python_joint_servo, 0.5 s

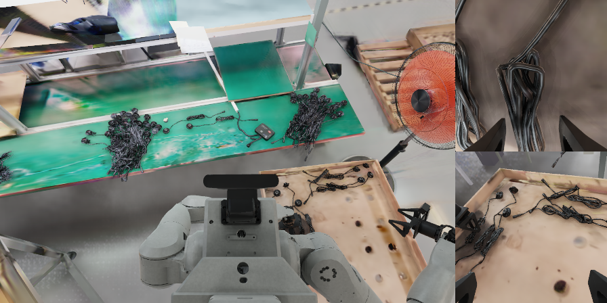R joints 47 -39 -57 85 -28 -14 91, 216 -686 155, 59 65 -49, 59 -76 -29, 89. L joints 36 4 -96 -86 -53 8 68, 248 -273 -101, 3 -20 -98, -12 97 -21, 43. Camera -94 17 1286, 50 2 -87, 0 -100 -3
right.servo_j([0.812, -0.681, -1.001, 1.476, -0.490, -0.243, 1.586])
right.gripper.move(0.089)
left.servo_j([0.637, 0.064, -1.677, -1.504, -0.924, 0.133, 1.196])
left.gripper.move(0.043)

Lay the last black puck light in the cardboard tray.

left.servo_j([0.677, 0.091, -1.637, -1.626, -0.900, 0.160, 1.296])
left.gripper.move(0.044)
